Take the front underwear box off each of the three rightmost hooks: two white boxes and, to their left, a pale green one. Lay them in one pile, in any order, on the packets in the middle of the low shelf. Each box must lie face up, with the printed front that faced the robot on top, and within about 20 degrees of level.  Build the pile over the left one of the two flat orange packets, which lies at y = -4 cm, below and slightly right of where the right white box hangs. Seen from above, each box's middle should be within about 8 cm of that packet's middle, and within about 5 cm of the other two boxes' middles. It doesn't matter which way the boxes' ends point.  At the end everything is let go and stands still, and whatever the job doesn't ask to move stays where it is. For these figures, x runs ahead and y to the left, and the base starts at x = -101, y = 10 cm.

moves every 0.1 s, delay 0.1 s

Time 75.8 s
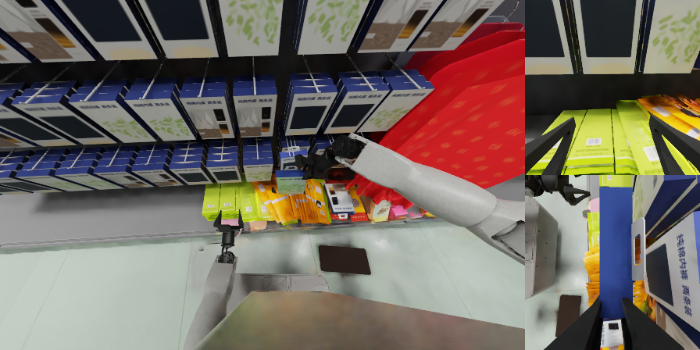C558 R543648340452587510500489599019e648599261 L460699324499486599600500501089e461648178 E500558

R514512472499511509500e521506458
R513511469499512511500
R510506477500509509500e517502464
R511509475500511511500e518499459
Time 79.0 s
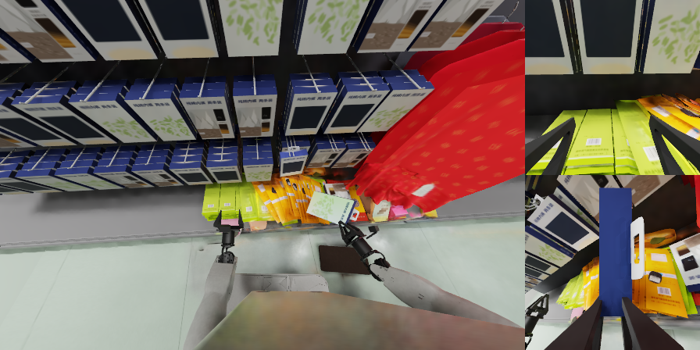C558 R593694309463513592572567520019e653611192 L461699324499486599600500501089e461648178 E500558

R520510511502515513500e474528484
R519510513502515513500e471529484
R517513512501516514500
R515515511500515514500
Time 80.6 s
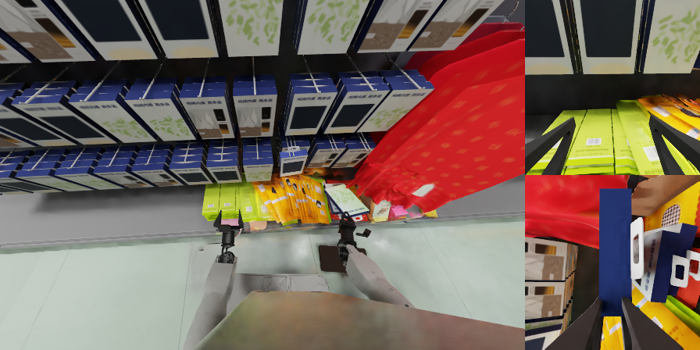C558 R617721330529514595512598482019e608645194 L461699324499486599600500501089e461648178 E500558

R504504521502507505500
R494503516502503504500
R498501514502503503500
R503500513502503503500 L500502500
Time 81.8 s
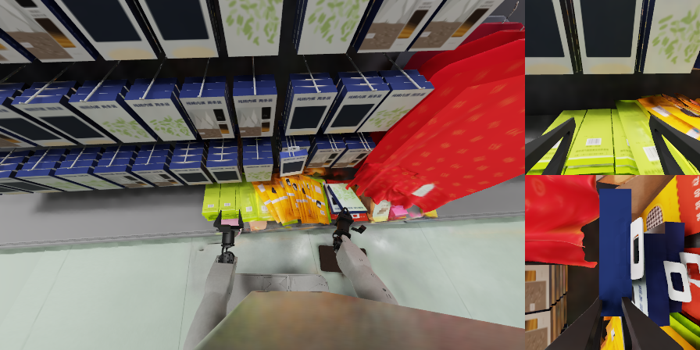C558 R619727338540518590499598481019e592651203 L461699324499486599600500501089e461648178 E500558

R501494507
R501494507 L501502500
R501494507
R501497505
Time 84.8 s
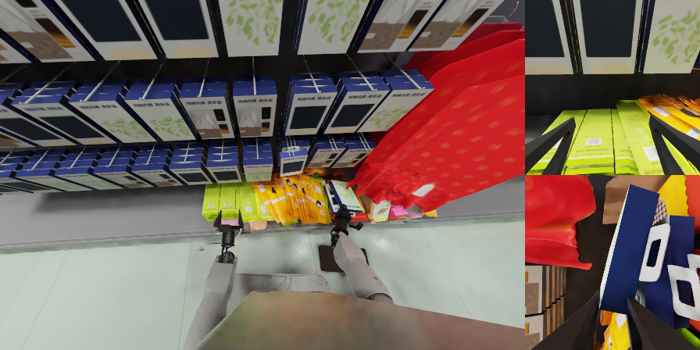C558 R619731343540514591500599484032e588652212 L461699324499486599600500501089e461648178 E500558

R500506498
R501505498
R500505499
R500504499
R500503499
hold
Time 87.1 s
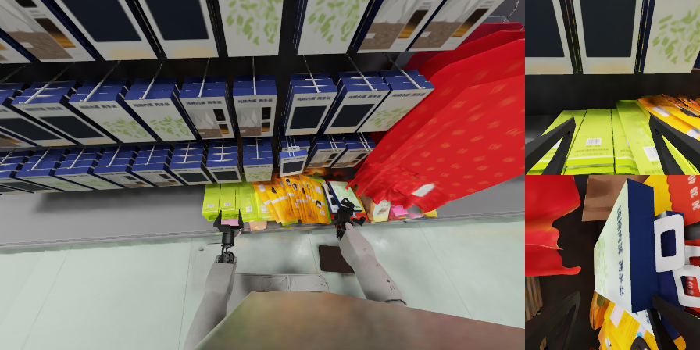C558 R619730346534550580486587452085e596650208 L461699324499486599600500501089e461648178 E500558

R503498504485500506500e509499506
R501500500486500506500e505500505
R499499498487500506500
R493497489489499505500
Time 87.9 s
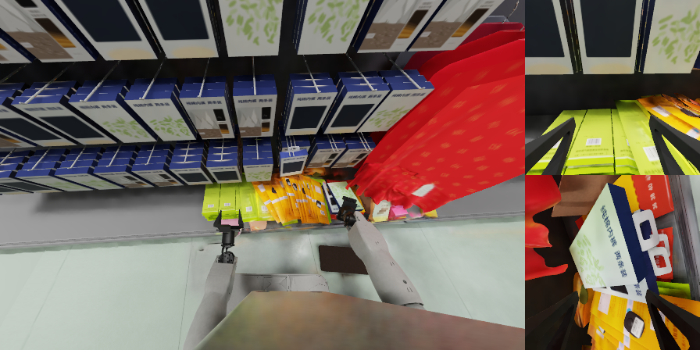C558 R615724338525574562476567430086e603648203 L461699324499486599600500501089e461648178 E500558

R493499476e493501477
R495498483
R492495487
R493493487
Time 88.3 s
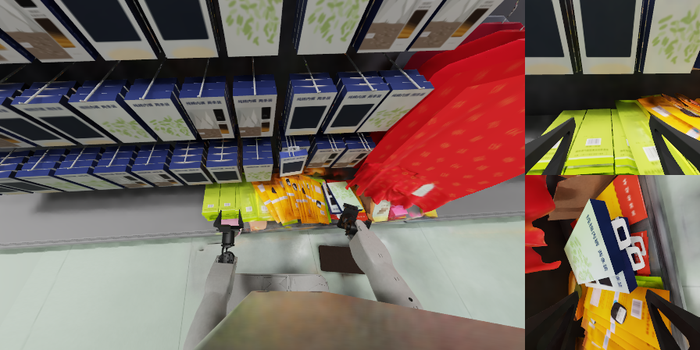C558 R613722330526575561476566429086e602647194 L461699324499486599600500501089e461648178 E500558

R496498486
R498501487
R498500490
R498499492
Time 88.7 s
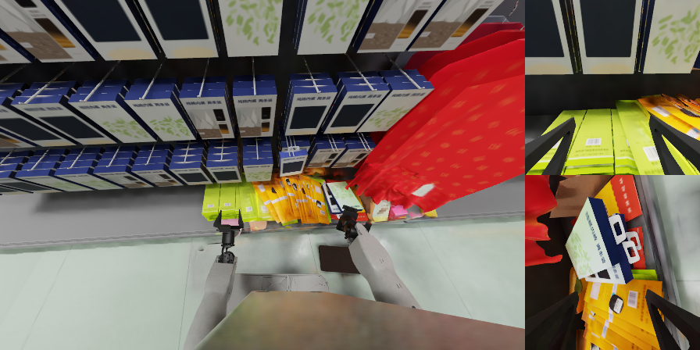C558 R611721326525575561476566429086e602646190 L461699324499486599600500501089e461648178 E500558

R498498493
R499499492
R499500492
R501501495
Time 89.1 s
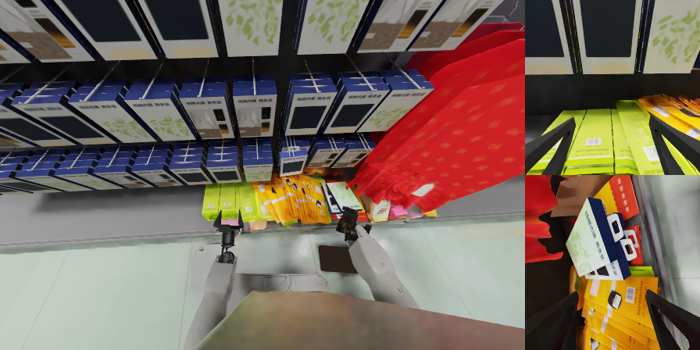C558 R609720324525575561476566429086e602646188 L461699324499486599600500501089e461648178 E500558

R501502497
R502502499
R502501499
R502502500
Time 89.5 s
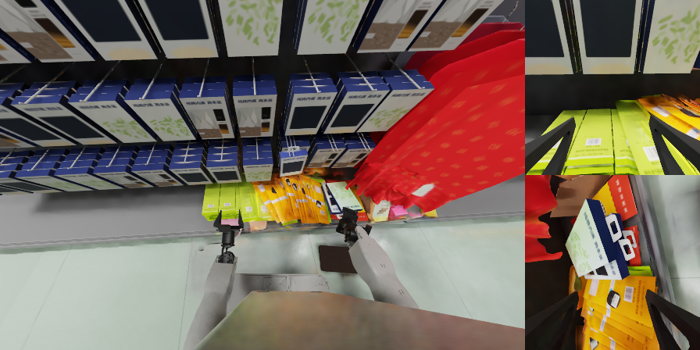C558 R609720323525575561476566429086e602646187 L461699324499486599600500501089e461648178 E500558

R501502500
R500502500
hold
R500502500
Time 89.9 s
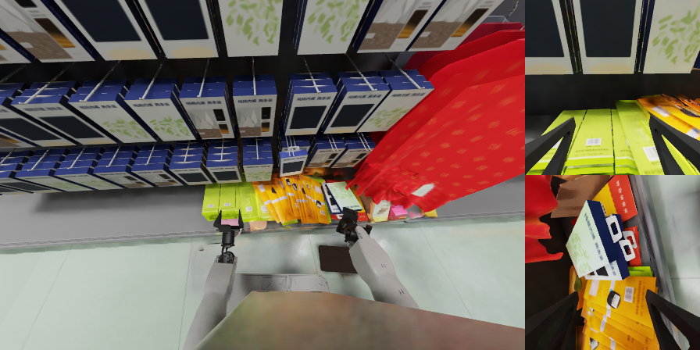C558 R610720323526575561476566429086e602645187 L461699324499486599600500501089e461648178 E500558

hold
hold
hold
hold
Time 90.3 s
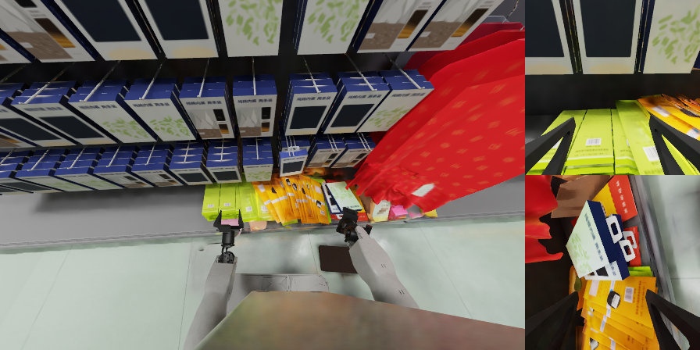C558 R610720323526575561476566429086e602645187 L461699324499486599600500501089e461648178 E500558

hold
hold
hold
hold
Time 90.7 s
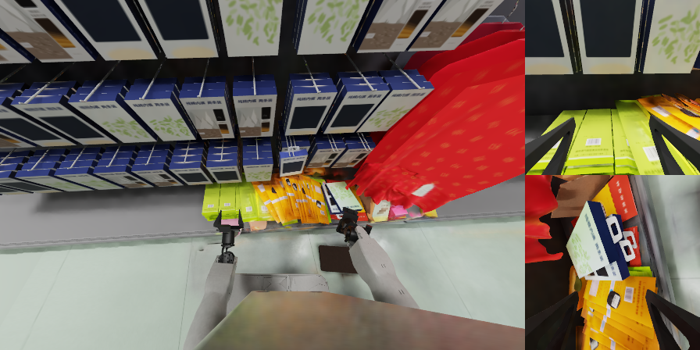C558 R610720323526575561476566429086e602645187 L461699324499486599600500501089e461648178 E500558

hold
L499502499
R500502500
done
